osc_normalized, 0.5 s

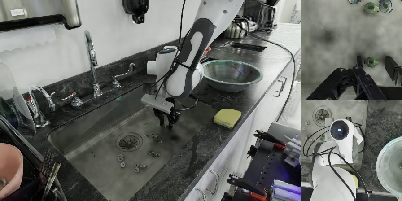R 550 -14 16, 1 0 -100, 100 -6 1, 40. Camera 193 590 572, 50 -69 -52, -82 -57 -3

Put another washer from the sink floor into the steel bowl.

[-0.002, 0.000, -0.002, 0.000, 0.000, 0.000, 0.05]
